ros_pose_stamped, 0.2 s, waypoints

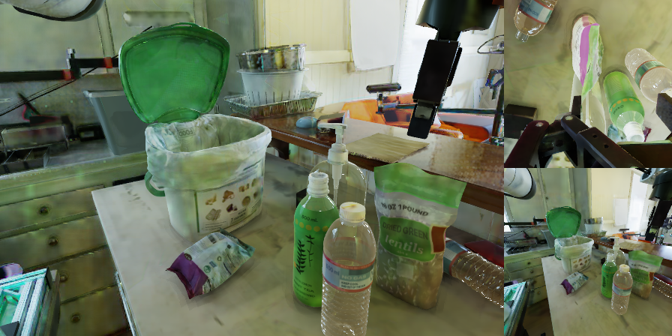R 635 -237 276, -8 11 -99, -84 -55 0, 74. Camera 286 -507 368, 37 87 -34, 91 -41 -4
pose: {position: {x: 0.6354, y: -0.2369, z: 0.2761}, orientation: {x: -0.878, y: 0.473, z: 0.060, w: 0.033}}
gripper: {position: 0.0739}

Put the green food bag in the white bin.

pose: {position: {x: 0.6388, y: -0.2346, z: 0.2627}, orientation: {x: -0.871, y: 0.487, z: 0.063, w: 0.033}}
gripper: {position: 0.0747}
